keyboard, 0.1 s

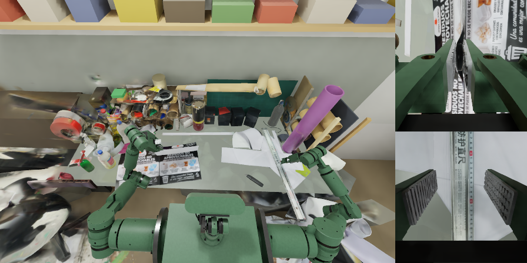R 607 1076 574, -2 95 32, 100 0 7, 54. L -244 937 603, 20 93 32, 13 30 -95, 8. Camera 1190, -1 79 62, 100 1 0

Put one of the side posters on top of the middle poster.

R> z2 L> d2 f16 s18 k2 x8
